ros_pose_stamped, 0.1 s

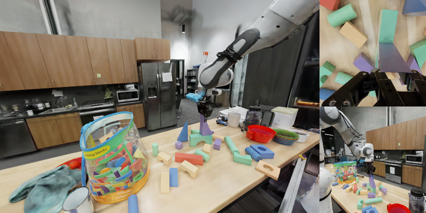R 490 -30 189, 1 0 -100, 91 -42 1, 29. Camera 113 560 475, 80 -54 -27, -57 -82 -7
pose: {position: {x: 0.4899, y: -0.0304, z: 0.1892}, orientation: {x: 0.843, y: 0.538, z: 0.002, w: 0.002}}
gripper: {position: 0.0288}

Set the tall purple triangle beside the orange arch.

pose: {position: {x: 0.4888, y: -0.0300, z: 0.2101}, orientation: {x: 0.843, y: 0.538, z: 0.001, w: -0.001}}
gripper: {position: 0.0000}
